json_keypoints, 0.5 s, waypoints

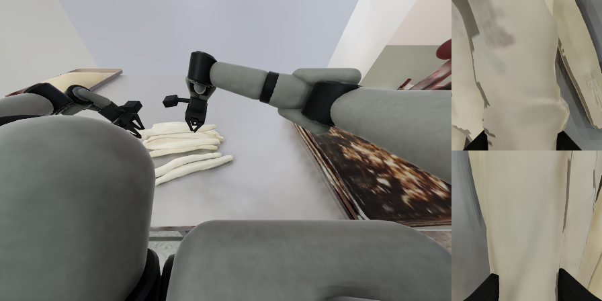R 501 186 105, 4 30 -95, 100 1 4, 29. L 491 400 85, 5 -48 -87, -99 6 -10, 33. Base. Camera 66 61 422, 70 0 -72, 0 -100 0
{"right": {"points": [496.4, 150.4, 219.2, 476.1, 185.6, 103.6, 525.1, 186.0, 105.6]}, "left": {"points": [484.0, 457.9, 189.6, 464.4, 401.4, 82.2, 516.7, 398.2, 87.3]}, "base": [0.0, 0.0, 0.000]}

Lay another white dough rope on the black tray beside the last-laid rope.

{"right": {"points": [496.3, 150.4, 219.2, 476.5, 185.7, 103.7, 524.4, 186.1, 105.6]}, "left": {"points": [483.9, 457.9, 189.8, 465.1, 401.4, 82.5, 516.0, 398.3, 87.5]}, "base": [-0.1, -20.1, 0.000]}
